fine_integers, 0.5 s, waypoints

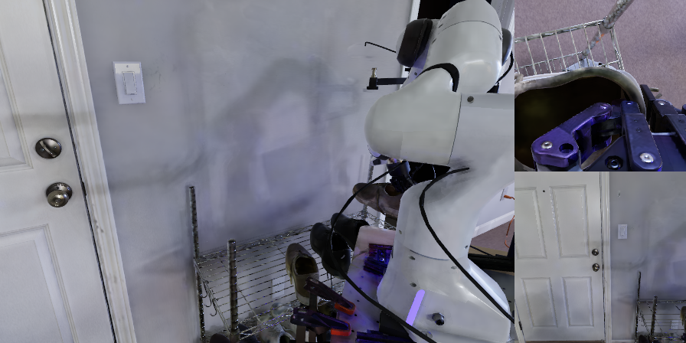R -12 -667 -19, -38 -3 -93, -57 80 20, 11. Camera 86 527 471, 39 -86 -34, -91 -41 0
-1239,-66660,-1931,8892,-26138,-1289,1053

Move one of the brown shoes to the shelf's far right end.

-5728,-73270,-7510,8615,-26363,-1310,39
